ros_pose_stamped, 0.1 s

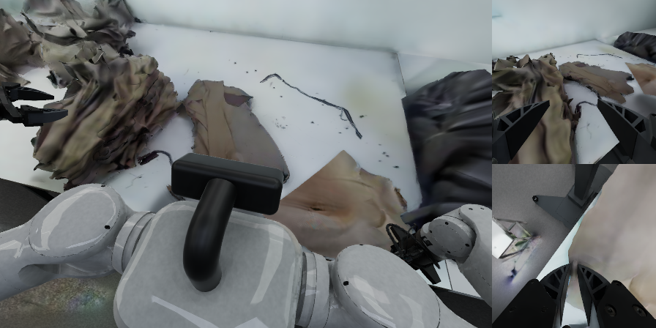R 191 -437 17, -2 3 -100, 82 58 0, 10. L 263 519 328, 73 -39 -56, -48 -88 -1, 90. Camera -65 -53 718, 56 14 -82, 24 -97 0
right_pose: {position: {x: 0.1907, y: -0.4366, z: 0.0174}, orientation: {x: -0.460, y: -0.888, z: -0.007, w: 0.016}}
right_gripper: {position: 0.0097}
left_pose: {position: {x: 0.2630, y: 0.5188, z: 0.3283}, orientation: {x: 0.855, y: -0.220, z: 0.457, w: 0.109}}
left_gripper: {position: 0.0898}

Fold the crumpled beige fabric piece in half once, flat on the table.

right_pose: {position: {x: 0.1902, y: -0.4357, z: 0.0237}, orientation: {x: -0.460, y: -0.888, z: -0.003, w: 0.013}}
right_gripper: {position: 0.0000}
